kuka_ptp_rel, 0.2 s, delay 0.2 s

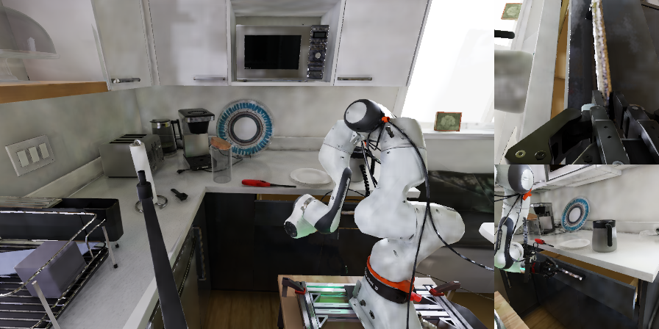R joints -9 34 42 -151 -101 79 71, 415 3 -77, 61 -77 -18, -28 0 -96, 16. Camera -516 425 559, 92 2 -38, 3 -100 0

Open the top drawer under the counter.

PTP_REL {A1 1.65, A2 0.23, A3 1.25, A4 -2.12, A5 3.29, A6 -0.79, A7 2.97}
GRIP(0.0)
